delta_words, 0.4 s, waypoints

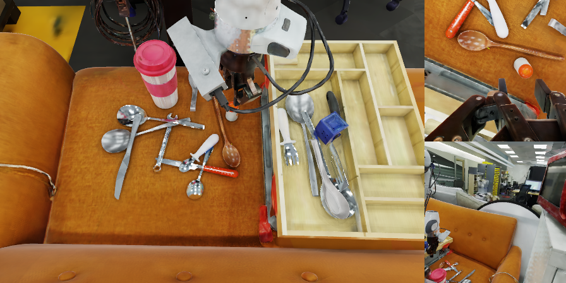R 45 458 348, -1 100 8, -42 -8 90, 37. Camera 634, 0 89 46, 100 0 0

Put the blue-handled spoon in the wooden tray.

R left 45 down 96 near 32 tipnear 2 ccw 19 tipright 2 open 1
